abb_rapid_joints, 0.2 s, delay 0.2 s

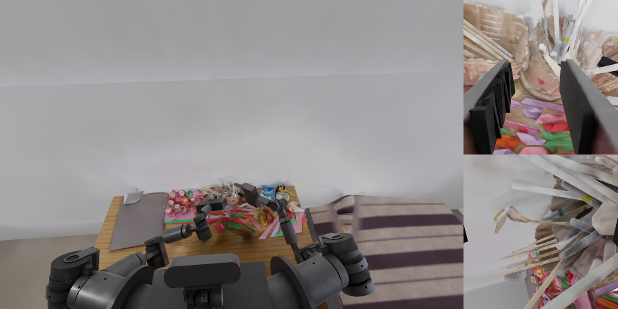R joints 112 -77 -91 -88 42 53 54, 575 -141 152, 65 66 -37, -26 -27 -93, 90. L joints 49 98 -26 -84 10 88 -81, 500 -10 186, 71 -31 -64, -10 -94 34, 27. Camera -100 -58 1285, 66 -4 -75, -7 -100 0
T_ROB_R: MoveAbsJ [112.3,-77.3,-90.9,-87.8,41.5,53.2,53.7], vmax, fine, tool0;
T_ROB_R: g_MoveTo 90.1;
T_ROB_L: MoveAbsJ [48.9,98.2,-26.2,-84.0,9.5,88.2,-80.9], vmax, fine, tool0;
T_ROB_L: g_MoveTo 27.2;

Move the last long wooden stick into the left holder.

T_ROB_R: g_MoveTo 90.4;
T_ROB_L: MoveAbsJ [48.8,99.3,-22.9,-81.6,11.7,87.6,-81.0], vmax, fine, tool0;
T_ROB_L: g_MoveTo 24.9;
